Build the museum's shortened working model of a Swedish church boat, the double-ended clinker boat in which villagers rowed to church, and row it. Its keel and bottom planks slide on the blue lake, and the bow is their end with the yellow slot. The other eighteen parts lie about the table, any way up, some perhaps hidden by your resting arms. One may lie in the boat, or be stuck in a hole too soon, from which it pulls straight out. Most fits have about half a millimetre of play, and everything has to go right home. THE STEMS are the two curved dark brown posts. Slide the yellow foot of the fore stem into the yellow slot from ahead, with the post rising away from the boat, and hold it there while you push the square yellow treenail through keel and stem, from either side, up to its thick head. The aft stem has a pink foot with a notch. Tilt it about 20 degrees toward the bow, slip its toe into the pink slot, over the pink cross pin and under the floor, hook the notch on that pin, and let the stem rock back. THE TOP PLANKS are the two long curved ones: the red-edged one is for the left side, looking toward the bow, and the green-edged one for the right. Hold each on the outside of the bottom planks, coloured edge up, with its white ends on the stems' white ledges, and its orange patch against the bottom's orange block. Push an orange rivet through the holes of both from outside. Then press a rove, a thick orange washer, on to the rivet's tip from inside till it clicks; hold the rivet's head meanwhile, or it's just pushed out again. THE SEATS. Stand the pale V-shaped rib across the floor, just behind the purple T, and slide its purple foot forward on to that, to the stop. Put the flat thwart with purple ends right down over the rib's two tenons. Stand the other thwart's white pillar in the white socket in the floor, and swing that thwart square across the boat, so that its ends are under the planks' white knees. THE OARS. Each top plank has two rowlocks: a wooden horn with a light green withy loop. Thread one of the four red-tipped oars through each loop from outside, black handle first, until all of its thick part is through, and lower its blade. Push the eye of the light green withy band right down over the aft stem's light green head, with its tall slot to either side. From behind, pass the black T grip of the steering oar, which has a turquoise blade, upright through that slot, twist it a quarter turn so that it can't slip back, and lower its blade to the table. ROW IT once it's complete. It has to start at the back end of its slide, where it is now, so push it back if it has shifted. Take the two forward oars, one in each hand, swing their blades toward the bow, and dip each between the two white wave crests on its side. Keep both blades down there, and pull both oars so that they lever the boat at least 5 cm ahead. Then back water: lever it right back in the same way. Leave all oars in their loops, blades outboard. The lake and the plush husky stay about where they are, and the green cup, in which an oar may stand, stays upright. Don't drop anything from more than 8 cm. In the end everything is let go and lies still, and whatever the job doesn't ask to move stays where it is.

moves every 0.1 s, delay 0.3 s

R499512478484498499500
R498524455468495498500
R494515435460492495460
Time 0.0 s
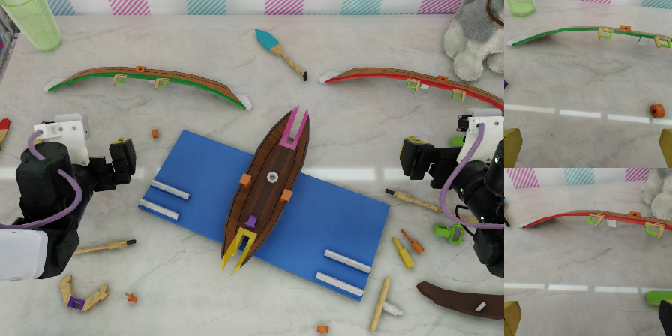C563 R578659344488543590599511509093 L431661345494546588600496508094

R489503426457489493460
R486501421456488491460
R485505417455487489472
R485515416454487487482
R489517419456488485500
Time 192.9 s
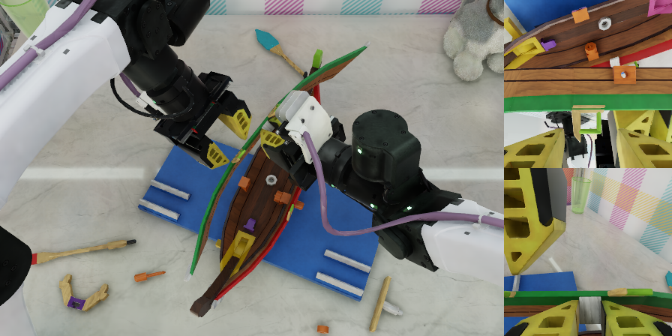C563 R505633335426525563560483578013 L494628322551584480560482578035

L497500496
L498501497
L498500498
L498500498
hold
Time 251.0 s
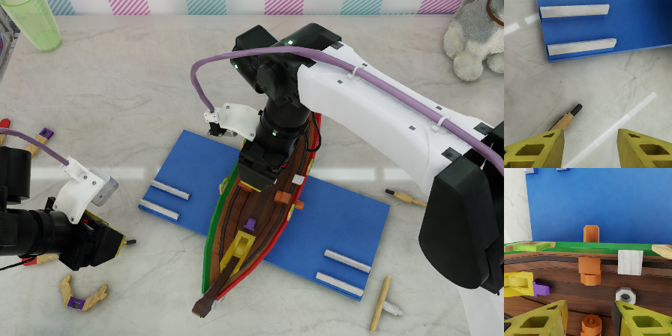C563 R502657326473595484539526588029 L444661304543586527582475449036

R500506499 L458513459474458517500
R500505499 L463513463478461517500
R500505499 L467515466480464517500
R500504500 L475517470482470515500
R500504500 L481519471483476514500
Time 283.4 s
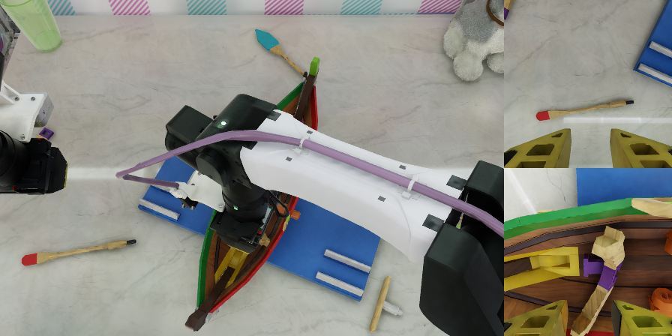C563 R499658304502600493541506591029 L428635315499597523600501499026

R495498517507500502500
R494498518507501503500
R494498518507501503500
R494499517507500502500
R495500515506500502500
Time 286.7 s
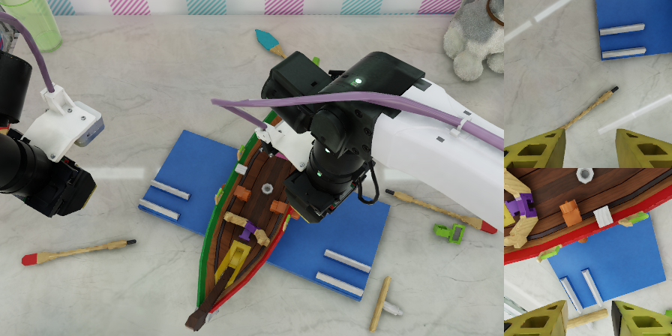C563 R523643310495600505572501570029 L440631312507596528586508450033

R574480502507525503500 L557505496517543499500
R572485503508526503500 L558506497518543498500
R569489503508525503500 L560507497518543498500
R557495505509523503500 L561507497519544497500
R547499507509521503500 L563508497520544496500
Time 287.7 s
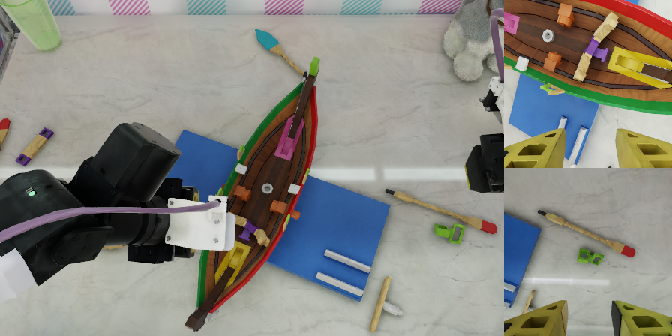C563 R581636312500598518600500502029 L482643301537588530489536407034

R498492505508502502500 L535514498511527495500
R498492504507502502500 L524511498507519496500
R498492503507502502500 L516509497504513496500
R499493502506502502500 L511505497502509496500
R499496502503501501500 L509503496501506496500
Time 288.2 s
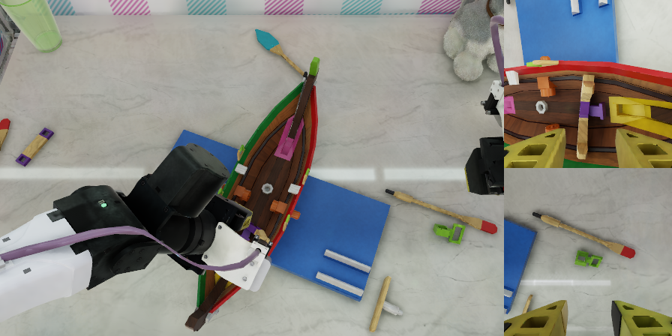C563 R582638313500598518600500500029 L496651299548585524455547424034

R499499502 L509502496500505496500
R498501501 L508502496500504496500
R498501501 L507502496500503496500
R498501501 L507502496500503497500
L506501497500503497500
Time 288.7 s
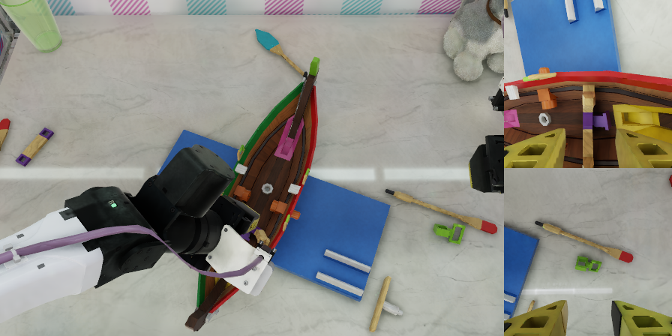C563 R582636313500597524600500498029 L498653300549584523450549429034

L505499498500502498500
L503500499
hold
hold
hold
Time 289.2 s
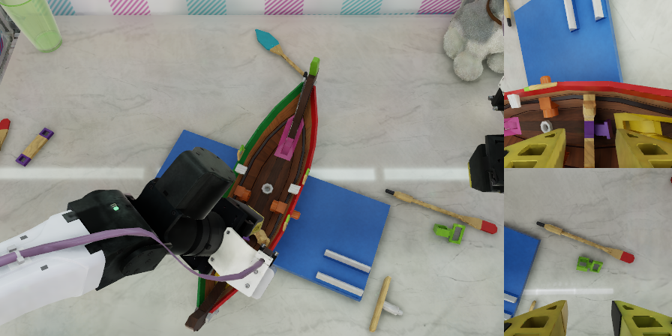C563 R582636313500597524600501498029 L499653299552582522450551430034

hold
hold
hold
hold
L504504503500501498500
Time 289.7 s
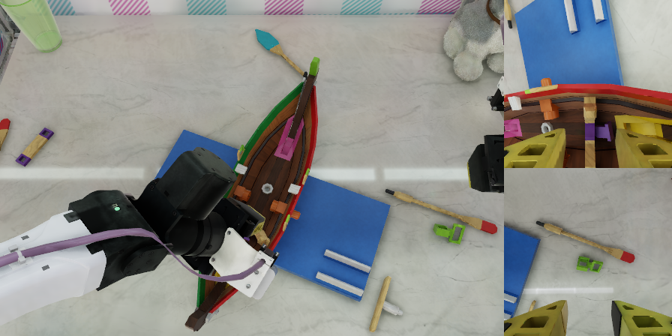C563 R582636313500597523600501498029 L500653299553582521450551430034

L508506505500501496500
L510508507500502495500
L510504508500501494500
L509502507500501495500
L506502505500500497500
L504504504
L502506503500499500500
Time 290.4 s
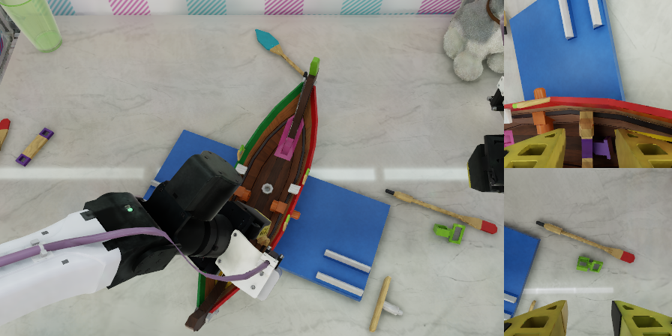C563 R582636313500597523600501498029 L502657299555581519449551430034

L502506502
L501503503
L500501504
L500499504
L500499503
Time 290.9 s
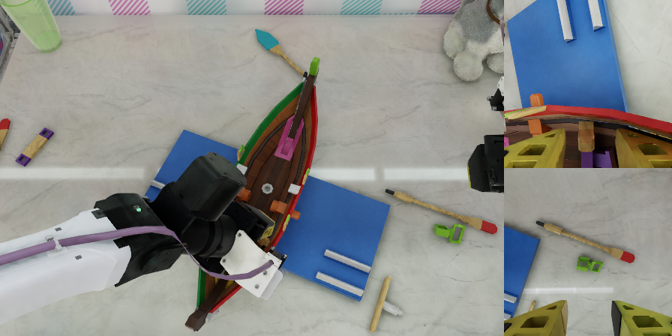C563 R582636313500597523600501498029 L503659299556581518449550430034

L499499503
L499499503
L499500503
L499500502
L499500502
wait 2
L500500501500499501467
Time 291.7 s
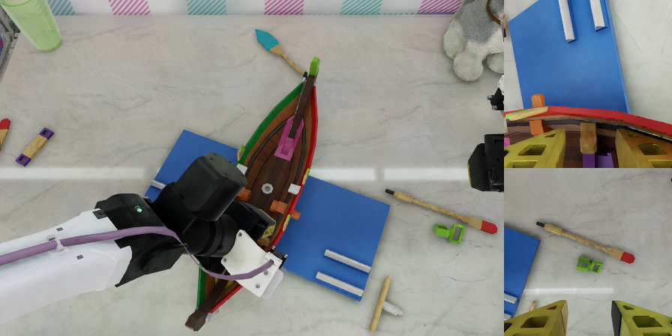C563 R582636314500597524600501498029 L504659299556581518449551431034

L500500501500499501467
L499500501500499501487
L499500502500499501492
L499500501500500501492
L499500501500500501492
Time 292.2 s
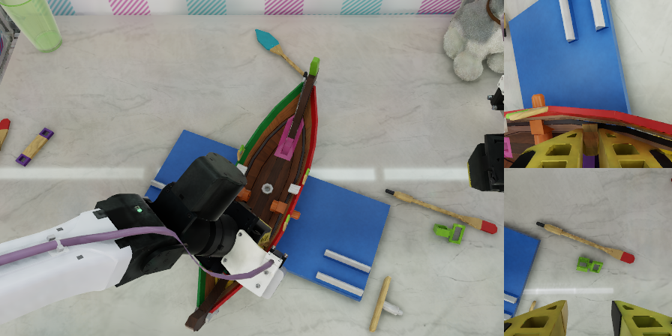C563 R582636314500597524600501498029 L504659299556581518450551430009

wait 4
L493494499497499503492
L487488498494498506492
L484474483488496511492
L482463467484495514492
L489447474478491517492
L495434486473489520492
L505456516474485519492
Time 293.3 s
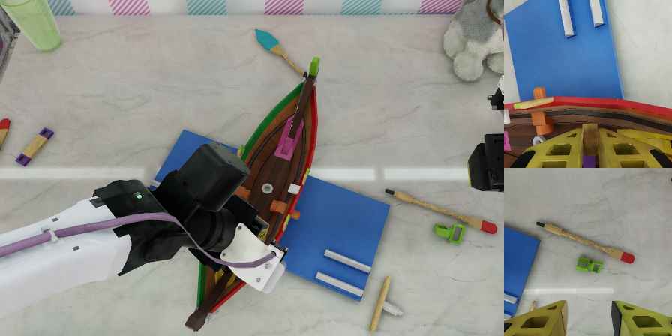C563 R582636314500597524600501498029 L502657300552584516448546427009

L506493529474485520492
L496535518477488517492
L492547506483491512492
L491536490489495506492
L494526487493498503492
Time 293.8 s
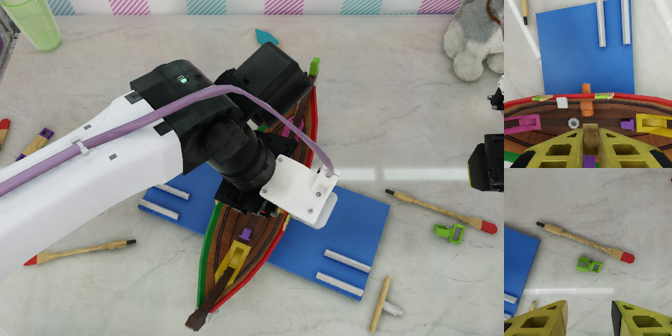C563 R582636314500597524600501498029 L510634307537593505454523414009

L496521488494499502492
L497517489495500501492
L499512492496500500492
L500509493497500499492
L501506494
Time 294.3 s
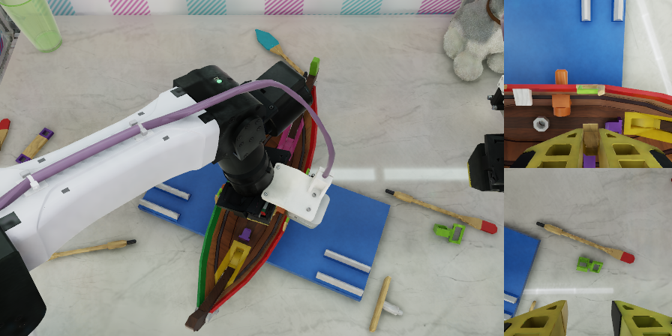C563 R582636314500597524600501498029 L506649308523597494460503408009

L501506494497500499492
L501504494497501499492
L501504494497501499492
L501504494
L501503494
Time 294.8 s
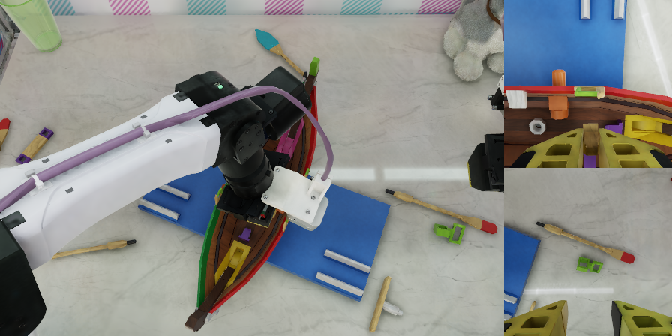C563 R582636314500597524600501498029 L506651308523597494461503408009

L502501496
L503499497
L502499498
hold
hold
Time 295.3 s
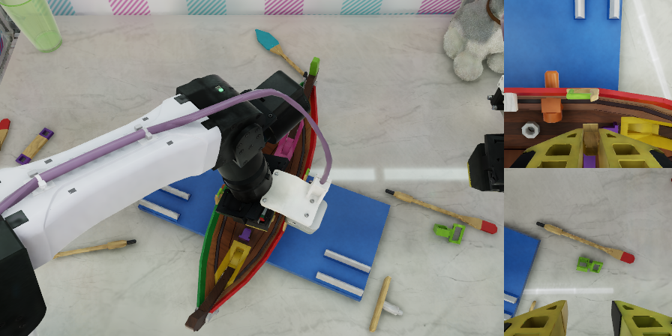C563 R582636314500597524600501498029 L506652307523597492460501408009

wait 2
L501504501
L503508501502500500492
L502511500
L501513500
L501510501
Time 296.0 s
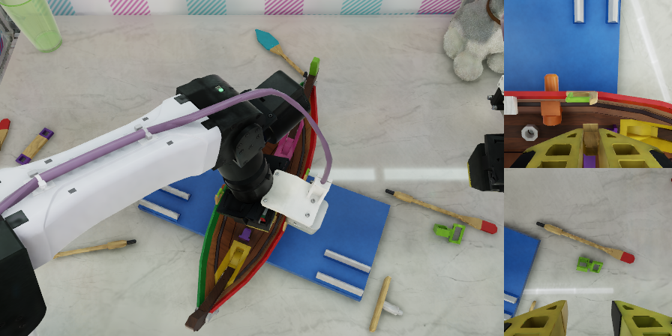C563 R582636314500597524600501498029 L507652307524597491460501408009

L501508502
L500508501501499501492
L498509499500499502492
L498507500
L498506500
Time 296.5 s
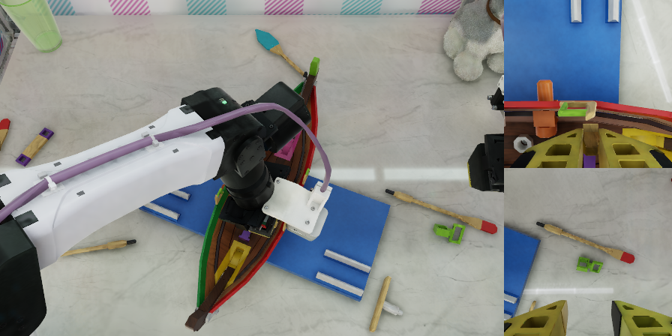C563 R582636314500597524600501498029 L507656306524597491459502409009

L499505501
L499504501
L498504500
L498504500
L498503500
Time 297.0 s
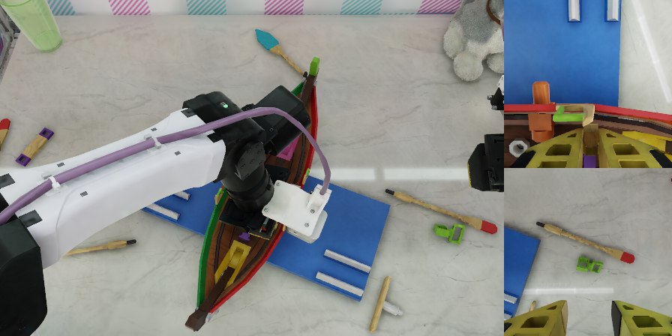C563 R582636314500597524600501498029 L507657306524597491459502409009

L499502501
L499501502
L499501502
L499500502
L499500502
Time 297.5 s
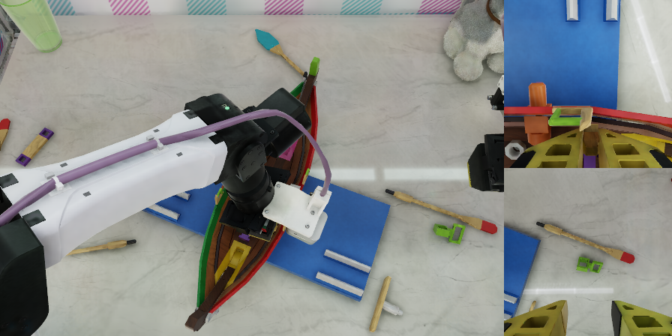C563 R582636314500597524600501498029 L507658305523597490460501408009

hold
hold
hold
hold
L500501500
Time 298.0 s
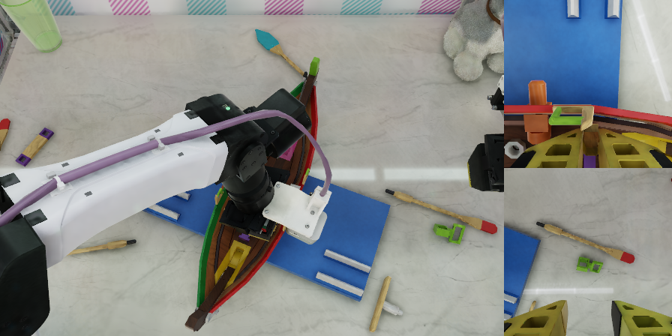C563 R582636314500597524600501498029 L507658305522597491460501408009

L500503499
L499503499
L499503499
hold
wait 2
L499501498
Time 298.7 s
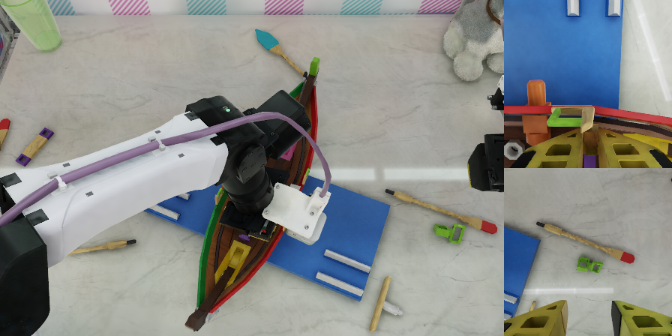C563 R582636314500597524600501498029 L507659306522597491460501408009

L499501497
L498500496
L499498496
L498499494
L497499493
L497499493
L497499493
L498499493
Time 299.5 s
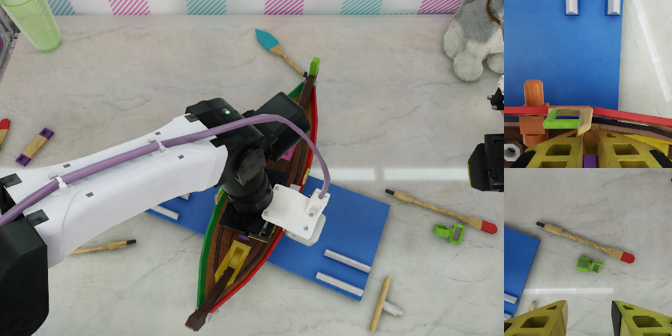C563 R582636314500597524600501498029 L506660305522597491460501408009

L498499493
L497499493
L497499493
L497499493
L497499493
L498498493
L498497494
L498497493
L498497494
L498497493
L498497494
L498497494
L498497494
L498497494
L497497494
L497497495
L498497496
L498497496
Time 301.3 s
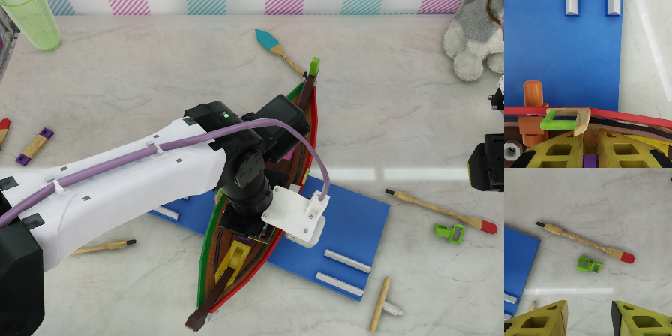C563 R582636314500597524600501498029 L506660305523597493460502408009

L498498496
L498498496
L498498496
L499498498
L499498498
L499498498
L499498498
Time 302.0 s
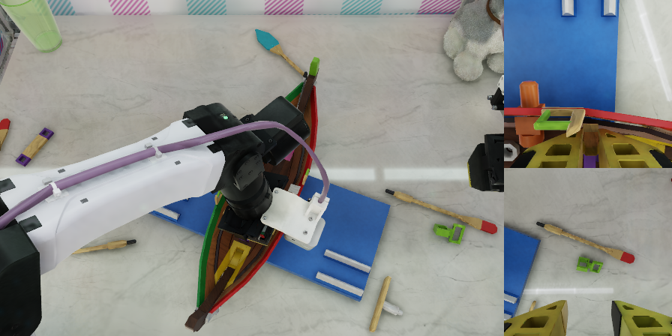C563 R582636314500597524600501498029 L506660304523597493460502408009

L499498498
L498498498
L499498498
L499498499
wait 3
L500498501
L500498502
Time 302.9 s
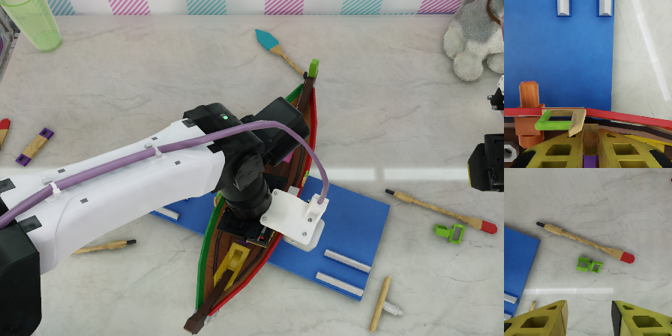C563 R582636314500597524600501498029 L506660303522597491460501408009

L500499501
L500500500
L499501500500500501522
L497501500501500502522
L493503505503500506516
L494508514508500508500
L493511520511500510500
L494512524514501512500
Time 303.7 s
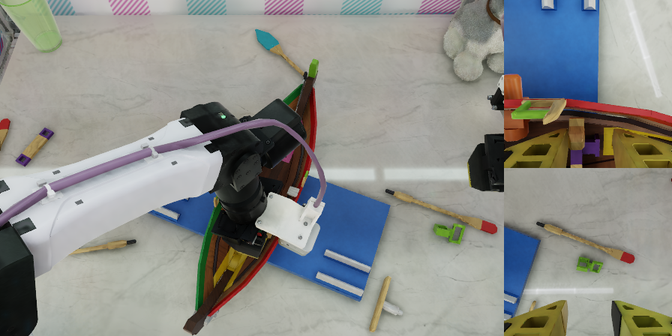C563 R582636314500597524600501498029 L503659301519597487460496408029

L499511525513501509500
L500512527514501508500
L500514527513500508500
L501516526512500508500
L504517524511500506500
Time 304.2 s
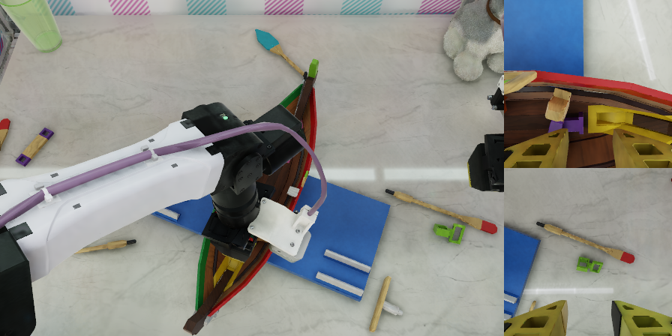C563 R582636314500597524600501498029 L498658300507599490460494409030

L507518523510501505500
L509520522509501503500
L510521520508501502500
L509522519508501501500
L508524518507501502500
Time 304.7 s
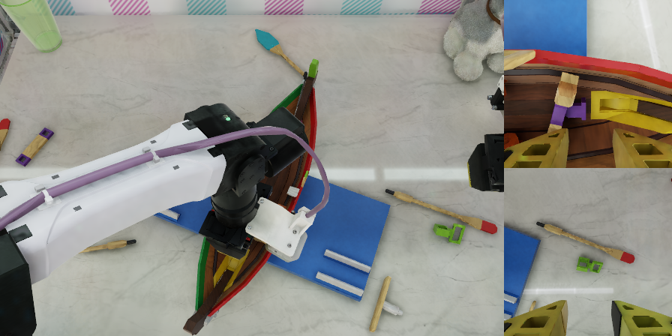C563 R582636314500597524600501498029 L496659301501600495460496408030

L508524518507500502500
L508523519507500501500
L508523519507501501500
L508523519507501501500
L508523519507501501500
L508523519507501501500
L509520518507501501500
L510513516507501499500
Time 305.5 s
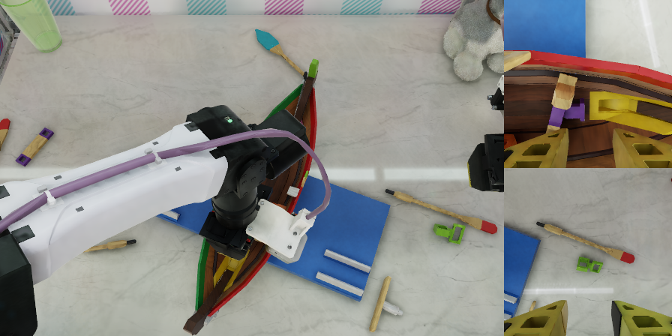C563 R582636314500597524600501498029 L495659301500600495460496408030

L510505514506501497500
L510504512506500497500
L509504511505500497500
L508504510504500497500
L507504508503500497500
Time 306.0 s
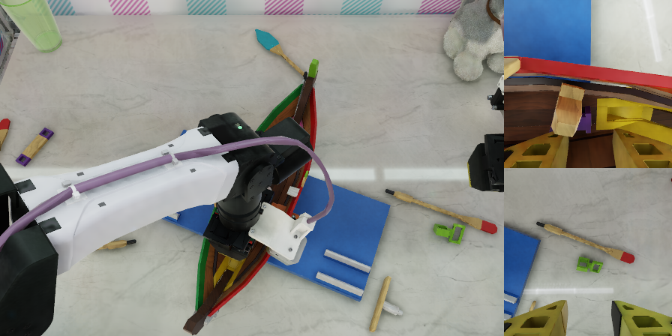C563 R582636314500597524600501498029 L495664302496600497460496409030

L507504507502500497500
L506504506502500497500
L505504505
L505504504
L505503504
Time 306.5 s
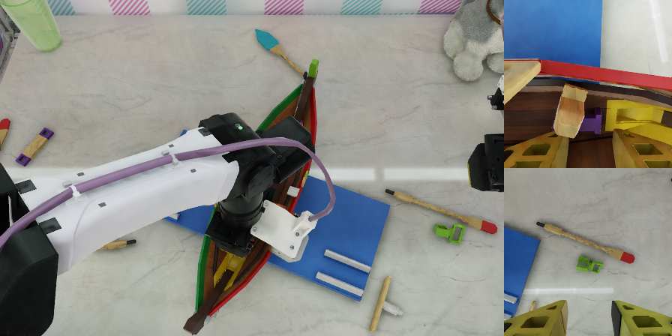C563 R582636314500597524600501498029 L496664304497600500460498409030

L501501502500500500500
L498499500499500501500
L499497500
L500496500
L501494501500500500500
L502493502
L502493502
L502493502
L501493501
L501493500
L500493499
L499494498
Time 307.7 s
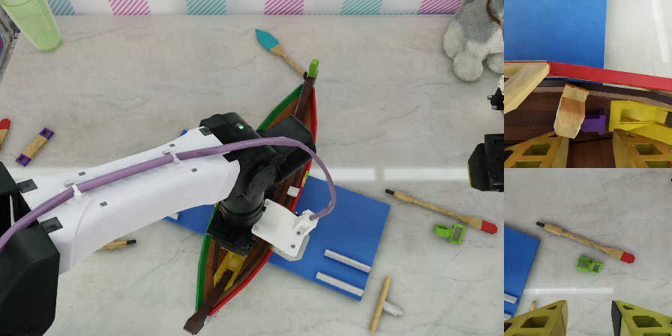C563 R582636314500597524600501498029 L496664305497600500460499409030

L498495497
L498496497
L499497498
L500497499
L500498500
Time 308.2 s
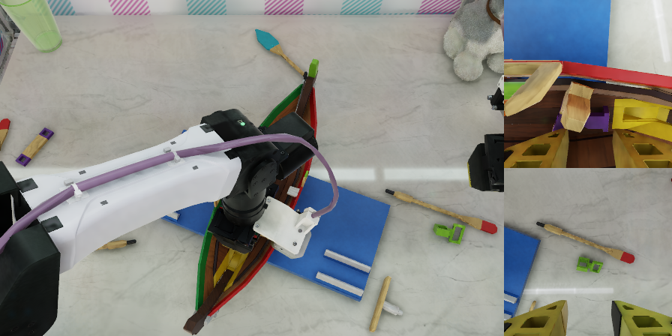C563 R582636314500597524600501498029 L497663305497600500460499409030

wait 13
L502499502501500499500
L503499504
L505500506
L506500508501500498500
L507501509
L507503509
L508504510501500498500
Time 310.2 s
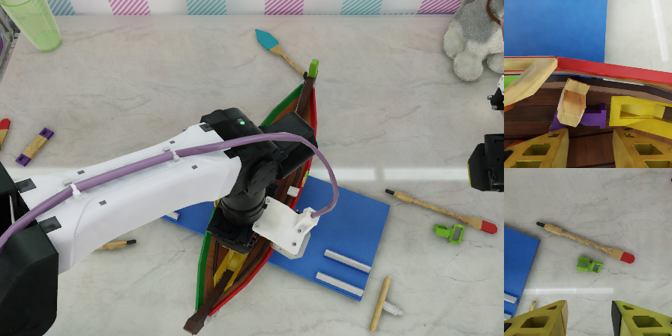C563 R582636314500597524600501498029 L497662305497600500460499409030

L508506510
L506512509
L506515509
L505518507
L504520505
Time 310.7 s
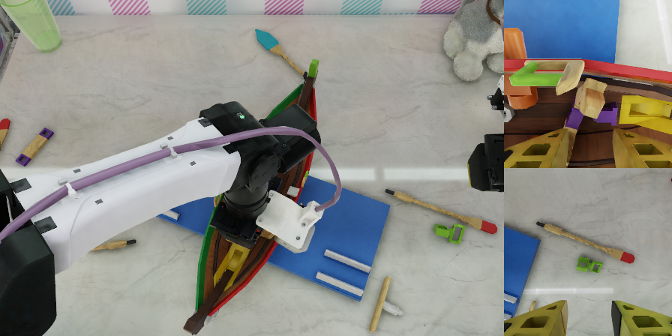C563 R582636314500597524600501498029 L498660307499600502459502409030

L503519504
L502519503
L501519502497500502500
L500519502497500502500
L500519501497500502500
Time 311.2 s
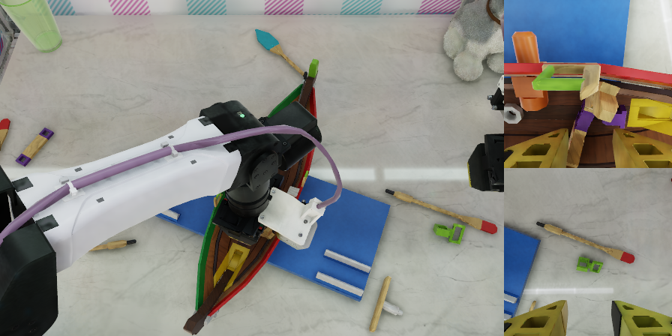C563 R582636314500597524600501498029 L500660308501600504460504409030

L500518501497500502500
L500515501
L500509500
L500504499
L501501498
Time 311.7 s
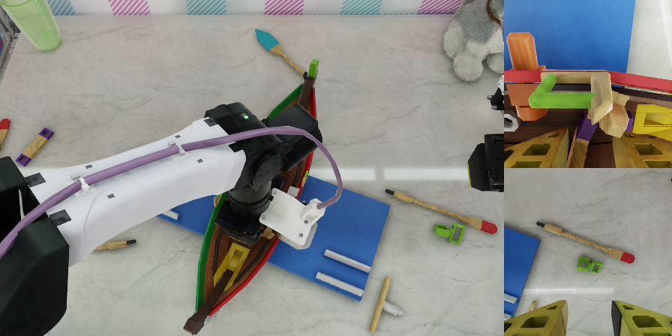C563 R582636314500597524600501498029 L500663309500600503460502409030

L500501498
L500501498
L500501498
L500501498
hold
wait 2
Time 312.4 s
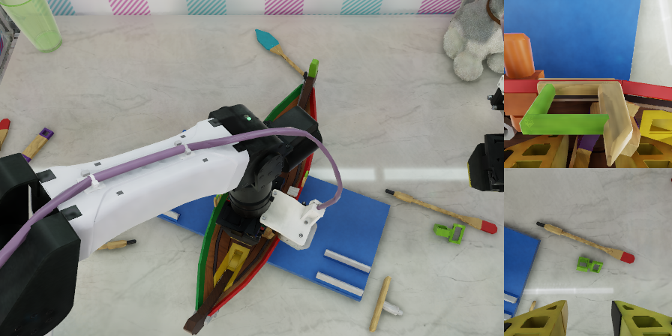C563 R582636314500597524600501498029 L500665309499600502460502409030

hold
L500500499500500500471
L500500499500500500471
L500500500500500500489
L500499500500500500492
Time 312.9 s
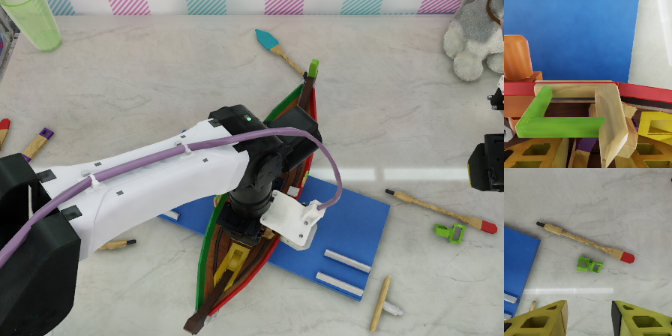C563 R582636314500597524600501498029 L500665309499600502460501409030

L500499500500500500492
L500499500500500500492
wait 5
L499498499
L498498499
L498498498
L497499497
L497499496
L497499496
L498498497
L498498497
L498498497
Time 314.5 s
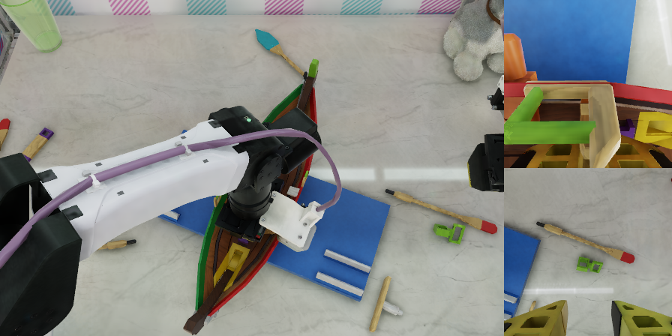C563 R582636314500597524600501498029 L499665308499600501460501409009

L498498497
L498499497
L497499497
L497499498
L497499498
L498499498
L498499498
L498499498
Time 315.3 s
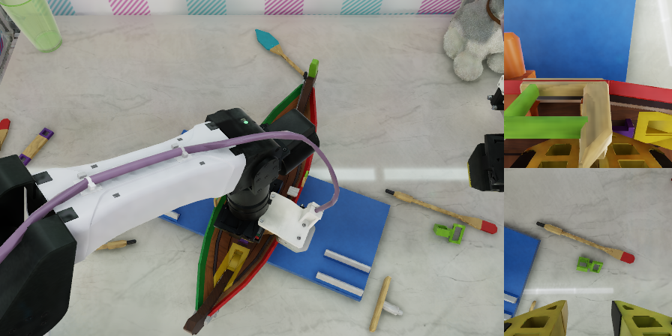C563 R582636314500597524600501498029 L499665308500600502460502409009

L498499498
L498499498
L498499498
L498499499
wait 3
L502499501
L502499501
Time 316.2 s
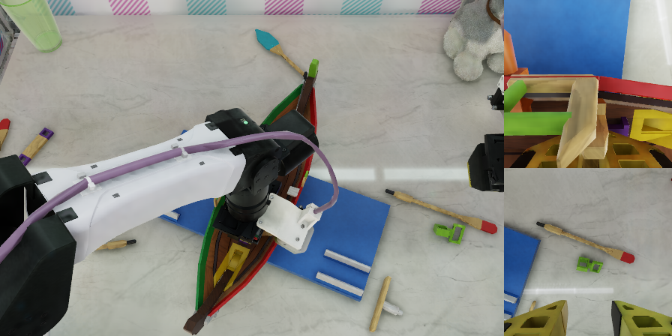C563 R582636314500597524600501498029 L498665307499600501460500409009

L502499501
L502499502
L501499502
L502499502
L502499501501500499514
L502499501501500499506
L501499501
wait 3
